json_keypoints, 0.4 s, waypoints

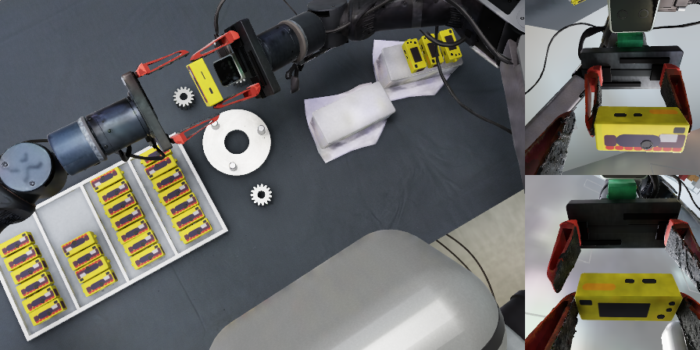R 448 -65 334, -7 93 36, -91 9 -41, 60. L 452 -42 327, -4 -99 -12, 90 -9 42, 86. Camera 217 8 919, 15 -10 -98, -55 -84 0
{"right": {"points": [455.7, -177.2, 291.3, 483.8, -69.1, 350.7, 411.2, -61.8, 318.0]}, "left": {"points": [456.9, 77.0, 341.8, 499.5, -46.8, 349.2, 404.0, -37.3, 305.1]}}

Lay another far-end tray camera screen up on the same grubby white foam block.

{"right": {"points": [434.9, -221.1, 359.5, 477.9, -104.2, 363.3, 413.6, -99.2, 344.9]}, "left": {"points": [478.3, 100.1, 401.7, 492.5, -28.3, 378.7, 417.2, 18.1, 319.5]}}
